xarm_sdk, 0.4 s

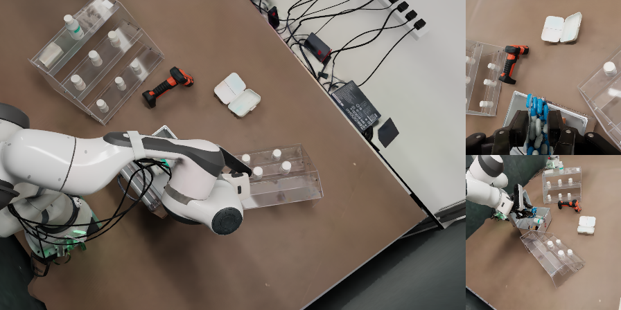R 440 -167 283, 18 61 -77, 38 -76 -52, 22. Camera 299 -515 1493, 18 25 -95, 82 -58 0
arm.set_servo_cartesian([440.4, -166.9, 282.8, -145.8, -21.6, 12.4])
arm.set_gripper_position(294)

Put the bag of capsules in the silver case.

arm.set_servo_cartesian([378.7, -81.0, 274.4, -152.5, -22.7, 37.5])
arm.set_gripper_position(3)
